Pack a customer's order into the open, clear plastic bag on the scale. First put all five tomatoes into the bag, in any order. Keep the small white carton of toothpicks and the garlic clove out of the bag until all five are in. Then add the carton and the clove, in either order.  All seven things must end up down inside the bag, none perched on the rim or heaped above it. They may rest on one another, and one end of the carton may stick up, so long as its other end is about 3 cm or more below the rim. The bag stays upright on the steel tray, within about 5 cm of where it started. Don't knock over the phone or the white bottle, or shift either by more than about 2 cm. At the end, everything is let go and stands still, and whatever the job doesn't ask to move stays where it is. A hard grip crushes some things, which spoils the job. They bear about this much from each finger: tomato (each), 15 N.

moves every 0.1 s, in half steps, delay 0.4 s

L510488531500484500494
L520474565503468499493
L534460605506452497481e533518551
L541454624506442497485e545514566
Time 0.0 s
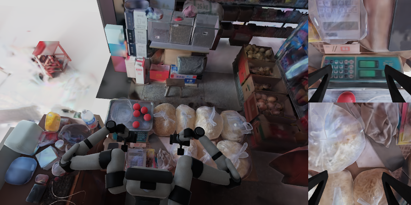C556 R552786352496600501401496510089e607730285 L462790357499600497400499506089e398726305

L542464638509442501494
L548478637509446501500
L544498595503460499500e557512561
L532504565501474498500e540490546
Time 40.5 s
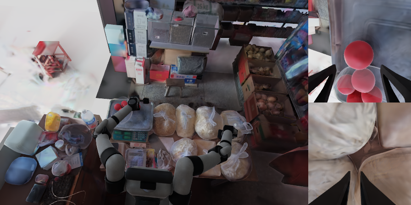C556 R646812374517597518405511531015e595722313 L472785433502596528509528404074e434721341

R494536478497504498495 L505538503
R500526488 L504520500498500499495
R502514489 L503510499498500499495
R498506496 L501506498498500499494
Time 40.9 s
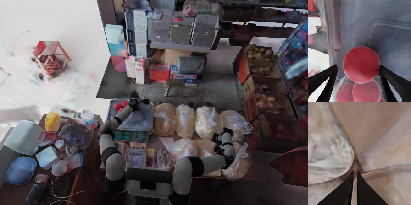C556 R638817366517598509410512542004e598718307 L472794436502595530510530405070e438725342

R500506496 L499506497498500499494
R500506496498500499507 L499506497498500499494
R499506497 L499506497498500499495
R498504496 L499506497
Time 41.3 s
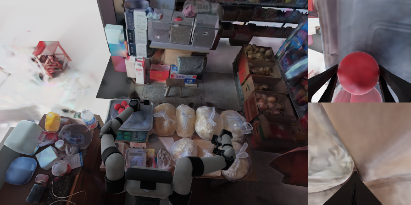C556 R638820364518598508410513543000e599719306 L472796437502595530509529405064e440727342

R498504499 L499506497
L499504497
L499504497
L499504497
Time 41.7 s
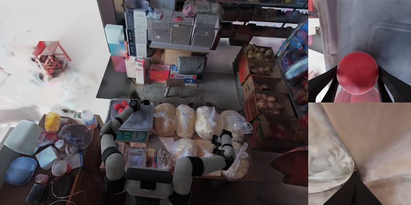C556 R638821364518598508411513543000e599719306 L472797437502595530509529405057e440727342

L501504498
hold
hold
R497504501 L499472490
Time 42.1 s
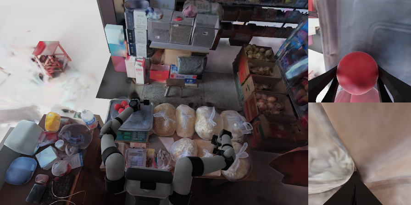C556 R638821364518598508411513543000e599719306 L472797437502596529510529405057e440726342

R496506500 L498442480
R491506499 L494400471
R489506498 L484364477505498503500
R486504501 L457372475507484508500
R484502500 L434404466504472514500
R486506501 L403452453498456520500
R490508501 L382478448497446526500
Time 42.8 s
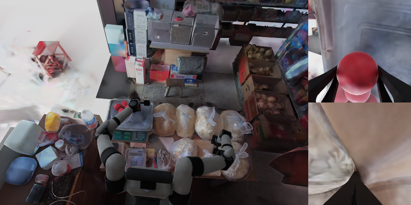C556 R638821364519598507411514543000e599719306 L474791431504597526509525404057e435724341

R496510500 L379488450495444525500
R501514498 L384482460497448521500
R500518496 L412490481501466514500
R499520495 L438502496502484508500
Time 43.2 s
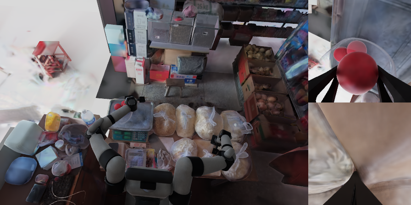C556 R638822364521598508411515543000e599719306 L459773422486596525529528409057e427711337

R496520495 L471504502501496503500
R493520496 L487498502
R494520494 L494490506
R493522492 L496486507
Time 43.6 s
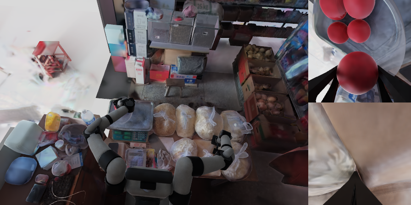C556 R640823364520598508411515543000e598721307 L440773414469594515551530420057e425707336

R492518493 L496486507
R493514492 L496486507
R492514491 L497486505
R492512491 L497490505
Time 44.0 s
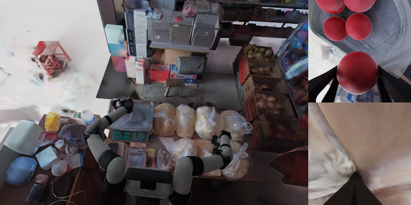C556 R640825365519598509411514543000e597723308 L437776413468594513552529420057e425708335

R492512491 L498494503
R495512488
R497510489
R494510490
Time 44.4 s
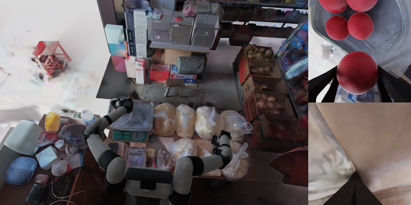C556 R640825365519598509411514543000e597724309 L437775414468594514552530420057e425708335

R493510492
R496510491
R493510492
R493510492
R496510491
R496510491
R493510492
R493510492
R494510490
R498510496498500503500 L495508501492510498500
R501510498501500503500 L490516506483522493500
R498510508503500502500 L477530503474532489500
R502508513505500503500 L469542501468538488500
R501508522507500504500 L470558499476528490500
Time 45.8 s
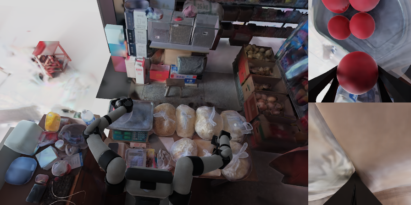C556 R640826365519598509411514543000e597724309 L437774414468594514552530420057e425708335

R499506525510502503500 L476572498482516494500
R497504529510502503500 L482582492489508498500
R502500532511502502500 L490576494
R496500530510500503500 L499556497
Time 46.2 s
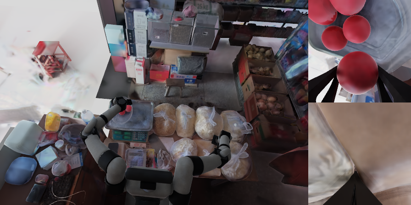C556 R641827367517598511411511544000e595726311 L434779417477597506530513406057e423707334

R498498527510500503500 L499542497
R496500519505500503500e503522490 L500526496498498496514
R497500512e504520489 L503516495497500498514
R495492509 L504514493497500498509
